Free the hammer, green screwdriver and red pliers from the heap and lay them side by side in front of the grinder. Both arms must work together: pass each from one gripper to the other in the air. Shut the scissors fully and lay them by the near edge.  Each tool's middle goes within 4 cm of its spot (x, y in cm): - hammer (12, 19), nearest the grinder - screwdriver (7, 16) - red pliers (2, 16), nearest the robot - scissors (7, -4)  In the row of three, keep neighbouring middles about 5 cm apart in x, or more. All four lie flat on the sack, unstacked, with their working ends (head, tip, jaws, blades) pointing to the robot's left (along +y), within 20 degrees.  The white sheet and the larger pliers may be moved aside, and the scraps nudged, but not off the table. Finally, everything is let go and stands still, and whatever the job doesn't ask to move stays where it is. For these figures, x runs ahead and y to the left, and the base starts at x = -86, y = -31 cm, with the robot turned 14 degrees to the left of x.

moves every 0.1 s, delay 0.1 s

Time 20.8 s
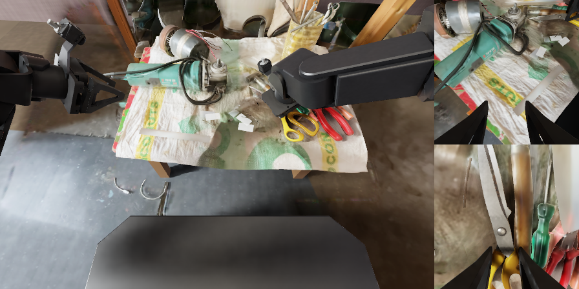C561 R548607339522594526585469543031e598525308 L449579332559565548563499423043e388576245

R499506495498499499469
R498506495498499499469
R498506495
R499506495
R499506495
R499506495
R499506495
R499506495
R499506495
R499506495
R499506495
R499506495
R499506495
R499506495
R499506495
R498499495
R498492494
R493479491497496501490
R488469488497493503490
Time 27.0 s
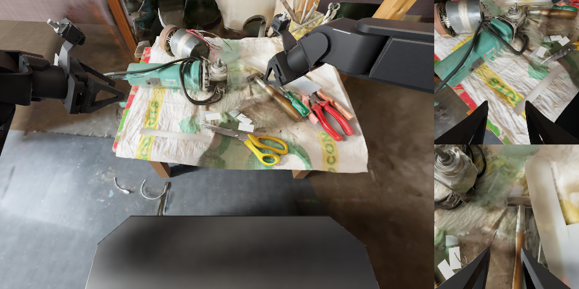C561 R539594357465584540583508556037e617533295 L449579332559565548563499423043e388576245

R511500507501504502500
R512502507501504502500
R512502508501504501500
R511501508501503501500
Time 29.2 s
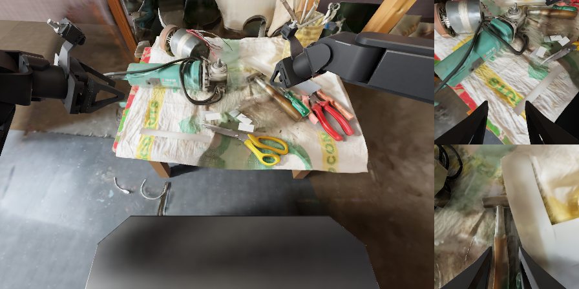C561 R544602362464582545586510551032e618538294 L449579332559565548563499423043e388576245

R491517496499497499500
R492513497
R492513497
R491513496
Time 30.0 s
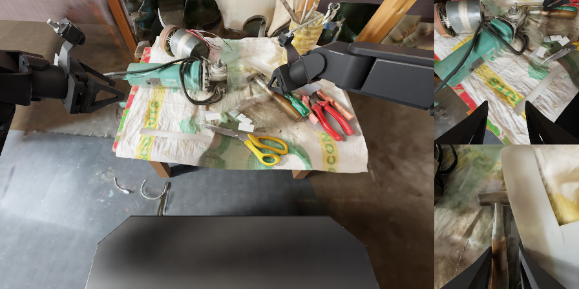C561 R544606362463582545585510551032e616540294 L449579332559565548563499423043e388576245

R493511495
R493511495
R493511495
R495509495
R497501499
R497497501
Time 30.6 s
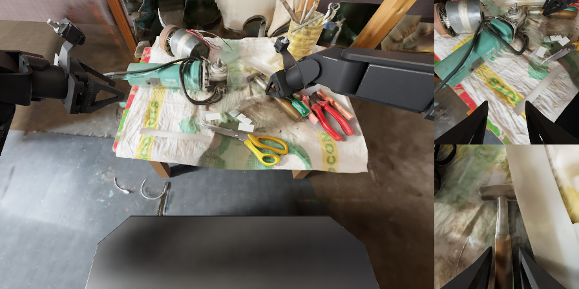C561 R543609361464583543585510552032e615541295 L449579332559565548563499423043e388576245

R498498501
R497497501
R498497501
R497497501
R497498501
R497498501
R497498501
R497498501
R498498501500500500468
R498497500500500500468
R499497500500500500480
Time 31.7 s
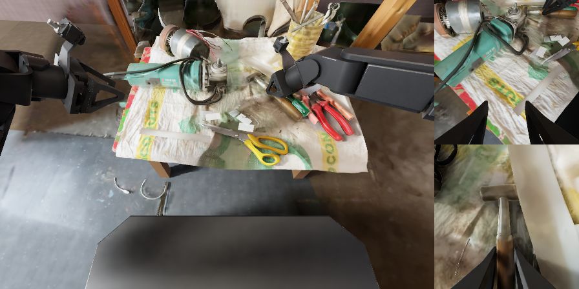C561 R542609361464583543584510553021e615541295 L449579332559565548563499423043e388576245

R499497500500500500480
R499498500500500500480
R496497496
R493497492
R489490483500498500490
R485482475500496501490
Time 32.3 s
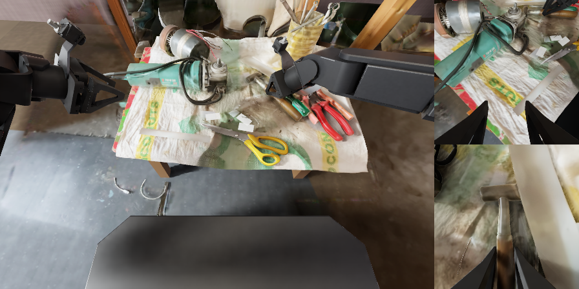C561 R541609359465584542586509551021e615541295 L449579332559565548563499423043e388576245

R491471474501494501490 L503498499501502501500e494491501
R501461480502493501490 L506497498502504502500e493489503
R514457492504496501490 L506497496502505504500
R517453497504497501490e524480483 L512492496504508504500
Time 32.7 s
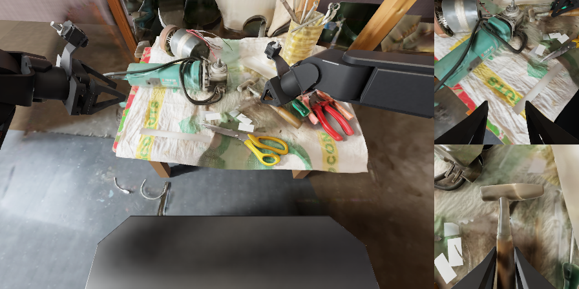C561 R538601349462585537580510559021e618538293 L450580331559566547561501421043e387574246

R512454491503495502490e522483482 L518490494504511505500
R508451491504494503490 L518489494504511506500
R504451490504492502490 L520488493505512506500
R498452489505490502490 L523489491505514507500e495483518
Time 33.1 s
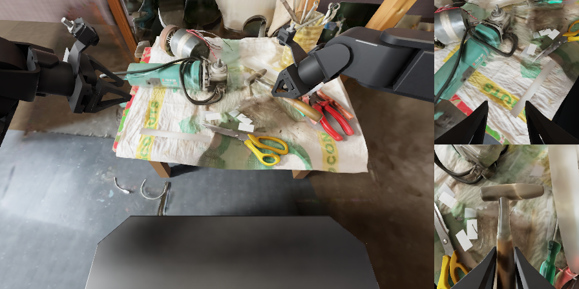C561 R540590342459585531573511567021e624532289 L456577329560568541548510413043e386571250

R495461490504491502490 L520490493505512505500e494482516
R487471489504489502490 L517490492505512507495
R480477487503487502490 L520490491504513508495
R481480490503490502490 L520489493504512505500
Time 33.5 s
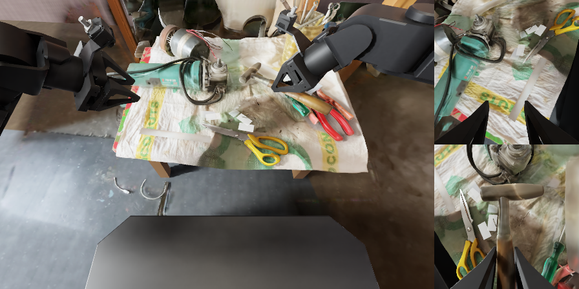C561 R535582336454585525561511578021e625528289 L462575327559573535532519407038e385566257

R473483491503489503490e491503509 L521489493505512504500e500486518
R466487487503486502490e486506513 L524492492504513505500e501484521
R467489490503488503490 L521491492504512505500
R469493488501488503490 L519491492504512505500
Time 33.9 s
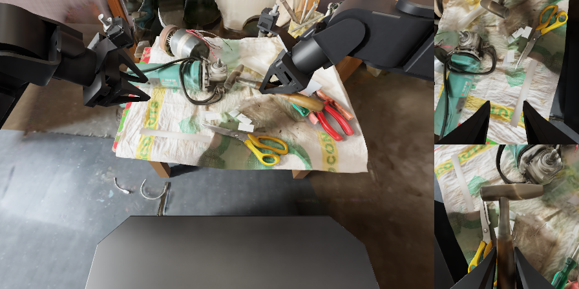C561 R524579331449584518547510588021e620529293 L469571325559575530516526405038e386561264

R470495487501487502490 L522492491504513506500
R471496489501489501490 L524490492505512504500e504481524
R474497491501490501490 L529492492504512503500e505482524
R479498493501491501490 L522498492504509506500
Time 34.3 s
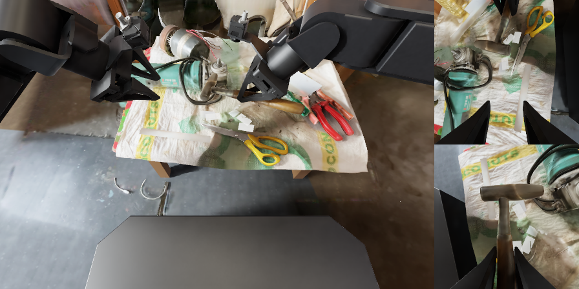C561 R513579325445583508530511595021e613531298 L476569322558578525500530405038e388557272

R482498495501493501490 L521497494503508504500
R484497496501494501490 L523498493502508502500e508491518
R488497498501495501490 L521496494502507500500e506487516
R490496500502497501490 L513498496503504502500
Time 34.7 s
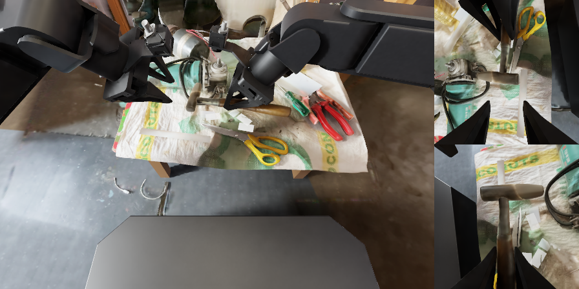C561 R506580321445583502521512597021e609531302 L482569320556580522491532406038e390553277

R492496501502498500490 L511500496502502501500
R493495500 L513500496
R493495501501498501490e495503502 L515499496501504500500e505493510
R493494501501497501490e496503502 L515500495501504500500e505491511
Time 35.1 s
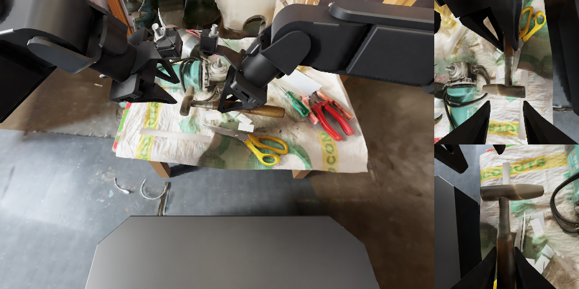C561 R504580320446584500517511598021e606532303 L485570319556580521489532406038e390551279

R492494502 L511499497502503501500
R493492503502500503490 L508499497
R496493503501500503490 L508498497
R498493504 L508497498
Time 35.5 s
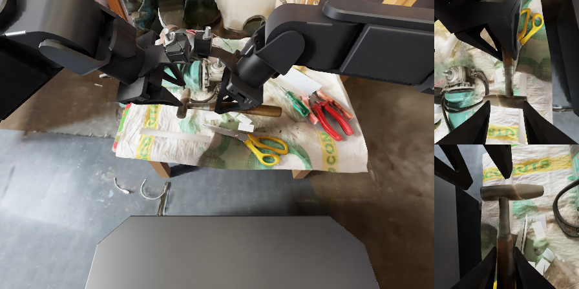C561 R503581320446584499515510598021e605532304 L486570319555581522488533406038e391550281

R498492505 L507497498
R498492505 L507497498
R498492504 L507498498
R499494503 L505498498
